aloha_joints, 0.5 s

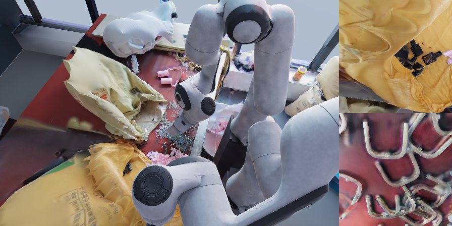R joints -2 16 7 -157 -135 156 32, 322 -118 20, 42 -23 -88, 48 88 0, 25. L joints 14 -33 21 -152 13 119 69, 298 361 312, 0 -1 -100, 2 -100 1, 78. Camera 248 471 1002, 11 -53 -84, -98 -20 0
[0.238, -0.584, 0.358, -2.651, 0.220, 2.082, 1.200, 1.00, -0.029, 0.279, 0.115, -2.745, -2.362, 2.722, 0.556, 0.32]

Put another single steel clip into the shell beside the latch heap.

[0.238, -0.584, 0.358, -2.651, 0.220, 2.082, 1.200, 1.00, -0.033, 0.305, 0.122, -2.736, -2.378, 2.708, 0.571, 0.33]
